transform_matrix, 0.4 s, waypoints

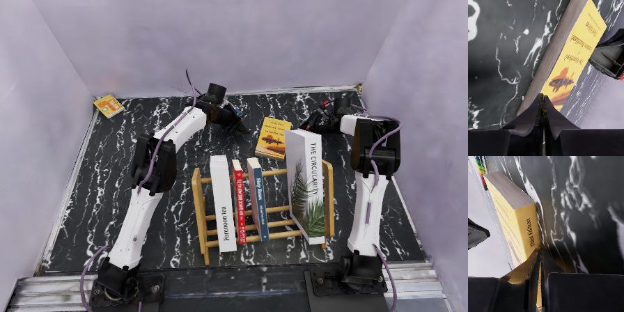R 523 -236 9, 43 74 -51, -24 -45 -86, 0. L 513 -56 53, 31 -65 -70, 26 -65 72, 0. Camera -119 4 830, 56 -1 -83, -4 -100 -2
right matrix: 0.868 -0.244 0.434 0.523 -0.497 -0.448 0.743 -0.236 0.013 -0.860 -0.510 0.009; gripper: 0.000
left matrix: 0.913 0.262 0.312 0.513 0.406 -0.647 -0.646 -0.056 0.032 0.716 -0.697 0.053; gripper: 0.000

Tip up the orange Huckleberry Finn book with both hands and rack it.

right matrix: 0.892 -0.237 0.385 0.519 -0.452 -0.451 0.770 -0.220 -0.009 -0.861 -0.509 0.001
left matrix: 0.921 0.260 0.292 0.516 0.391 -0.609 -0.691 -0.058 -0.002 0.750 -0.662 0.044
